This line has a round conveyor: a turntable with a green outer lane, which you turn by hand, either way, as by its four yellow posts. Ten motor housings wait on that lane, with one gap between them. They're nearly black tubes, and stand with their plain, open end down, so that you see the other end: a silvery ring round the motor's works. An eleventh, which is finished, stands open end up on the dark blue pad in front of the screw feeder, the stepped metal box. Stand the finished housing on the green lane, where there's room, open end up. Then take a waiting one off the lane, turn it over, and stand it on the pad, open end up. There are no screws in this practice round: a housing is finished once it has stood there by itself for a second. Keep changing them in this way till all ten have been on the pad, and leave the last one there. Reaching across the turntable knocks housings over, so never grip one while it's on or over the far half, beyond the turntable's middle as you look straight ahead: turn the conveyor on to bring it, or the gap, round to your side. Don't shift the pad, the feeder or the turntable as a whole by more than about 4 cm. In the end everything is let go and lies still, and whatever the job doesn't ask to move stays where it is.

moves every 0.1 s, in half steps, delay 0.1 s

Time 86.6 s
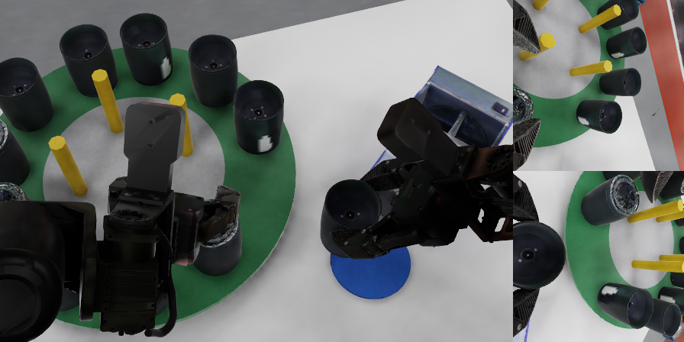C560 R526682344442577527543500590069e620618271 L482668343510572569599502484082e424640246

R471494523502474500490 L511514459494526499505
R475494523502476500490 L506516462496522500500
R484494516500486500490 L507510477498514500500
R484494516500490500490 L504508482496512502500
R480494518502490502490 L508508483496514500500
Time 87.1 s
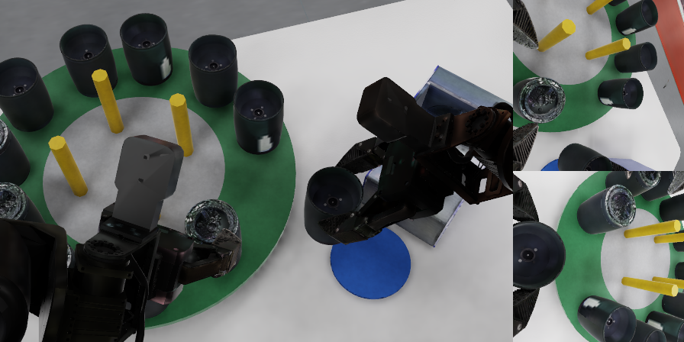C560 R521682348439577516526501596069e616616278 L484672335521575563594501467086e417637243

R480494518502490502490 L504506486498514500500
R484494514500492500490 L502506486498512502500e476480501
R486494515502492500490 L505504489498510500500e475480505
R484492514 L505502489498512500500
R486494513 L505504489498512500500
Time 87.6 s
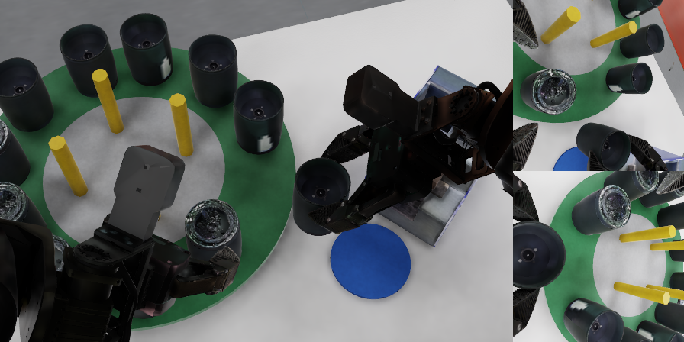C560 R518682351437577513520500598069e613616281 L485673332528576559590500457086e413634243

R489494509 L503502494498508500500
R495494507 L502500496
R497494506
R496494504 Le490490503
R496494504 Le490490503
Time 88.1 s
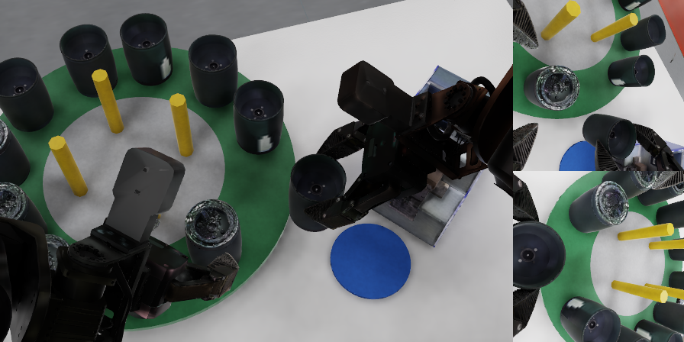C560 R517681351437577512519500598069e611616282 L485674331530577557589500454086e411633243

R496494504
R498496504
hold
hold
hold
hold
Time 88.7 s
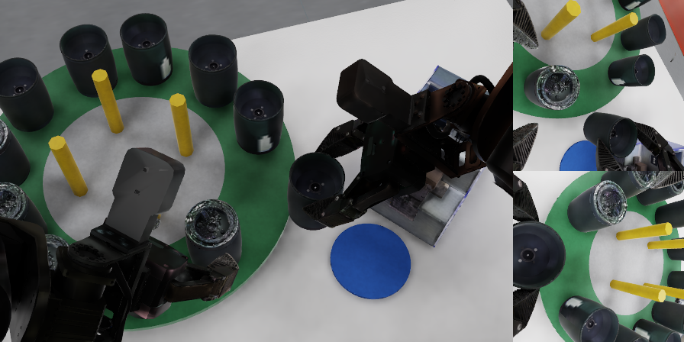C560 R516681352437577513519500598069e611617283 L486674331530576557589500454086e411632244

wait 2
R492500501500498500490 L505512509
R483500504 L512524517
R463500508500498500490 L521540531
R448500512 L526550539
R459500507 L517538526
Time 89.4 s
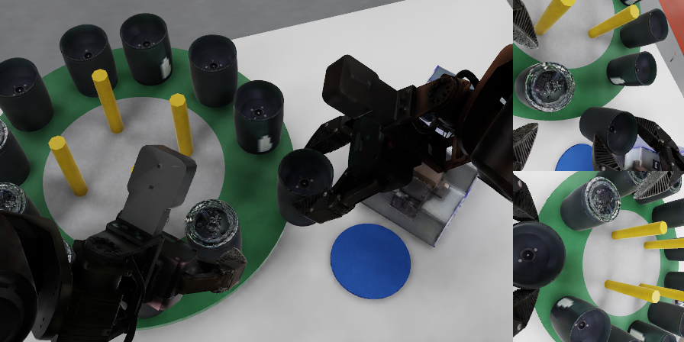C560 R510681353437577512518500598069e606618285 L489681337530576557589500454086e413633246

R454506511 L510528517
R446514518 L510526521
R453508509 L509518513
R471512507 L504508504
R479520510 L502502504
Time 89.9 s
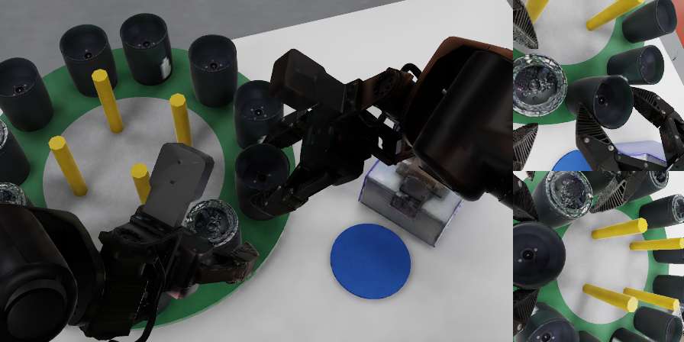C560 R499682356437577512518499598069e597620290 L491686340530577557589499454086e417634248

R480518502 L502502502500502500491
R490514499 L502500500500502500491
R502508502500500500514 L498500502502500502461
R502504500498500500505 L498500502502500502465
R502500498498500500513 L498498502500500500474
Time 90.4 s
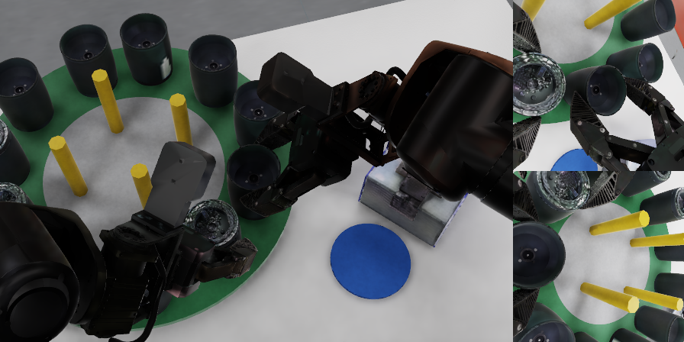C560 R497684357436576512518500598074e595620290 L491686340530576557588500453069e417634248

R506500499500500500509 L500496500500500500478
R521482492498500500507 L500476498500498498478
R534464488 L500456496500498496478
R541450478491508509500 L502442498501496488490
R540442468484514518500 L502442496500494484490
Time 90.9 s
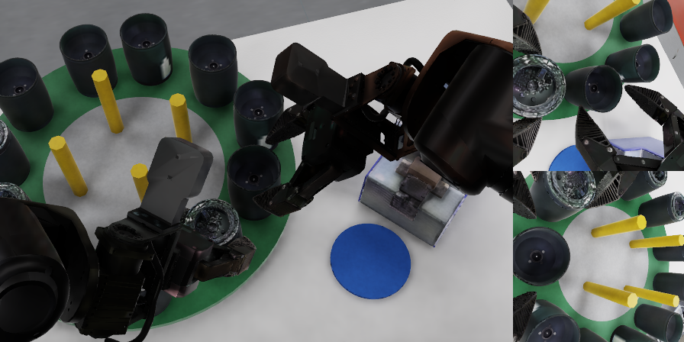C560 R501677355434575510519503598083e599620288 L492680339533576556588496454069e416634247

R535460460477518522500 L501458494499490478490
R519472454475520523500 L503470490497490471490
R512482449473520523500e524538450 L504480484496488465490
R510486449473520523500e520540446 L504480486494486463490
R506484448473520525509 L504482484494486461490
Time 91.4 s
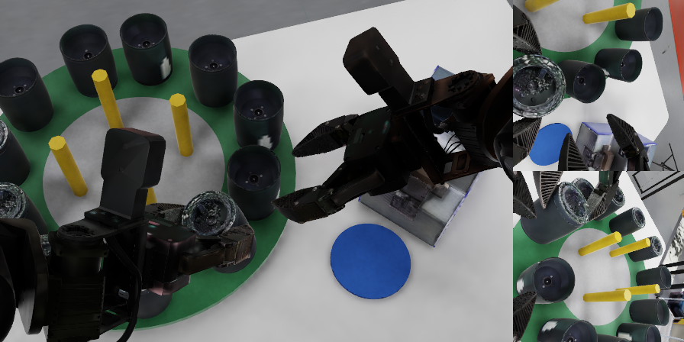C560 R506667344421561508532529590083e609623278 L493672336547568557588471463069e413636239

R508486449473520523509 L504480486494486461490
R511486453473520523510 L504480484494486461490
R511486453473520523506 L504480486494486461490
R509488455473520523500 L502480486494486463490
R509488457473520523500 L502480486494486463490
